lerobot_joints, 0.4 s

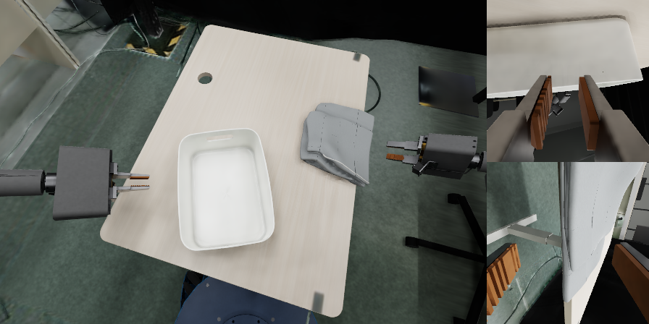R joints 0 32 -52 -11 -60 -29, 575 -394 29, 38 80 -46, 14 45 88, 58. L joints -1 16 -99 30 -41 108, 461 229 106, 17 -84 -52, 98 14 10, 17. Base. Head 0 67. Camera 301 0 595, 39 1 -92, 0 -100 -1
{"right_j1.pos": -0.1, "right_j2.pos": 32.3, "right_j3.pos": -52.4, "right_j4.pos": -11.2, "right_j5.pos": -60.2, "right_j6.pos": -29.5, "right_grip.pos": 85, "left_j1.pos": -0.5, "left_j2.pos": 16.4, "left_j3.pos": -99.3, "left_j4.pos": 30.5, "left_j5.pos": -41.1, "left_j6.pos": 108.2, "left_grip.pos": 25, "forward.pos": 0.0, "left.pos": 0.0, "turn_left.pos": 0.0, "pan.pos": 0.0, "tilt.pos": 66.9}

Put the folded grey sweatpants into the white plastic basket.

{"right_j1.pos": -0.2, "right_j2.pos": 36.4, "right_j3.pos": -50.3, "right_j4.pos": -11.4, "right_j5.pos": -59.0, "right_j6.pos": -29.3, "right_grip.pos": 85, "left_j1.pos": -0.5, "left_j2.pos": 16.4, "left_j3.pos": -99.3, "left_j4.pos": 30.5, "left_j5.pos": -41.1, "left_j6.pos": 108.2, "left_grip.pos": 26, "forward.pos": 0.0, "left.pos": 0.0, "turn_left.pos": -0.1, "pan.pos": 0.0, "tilt.pos": 67.0}
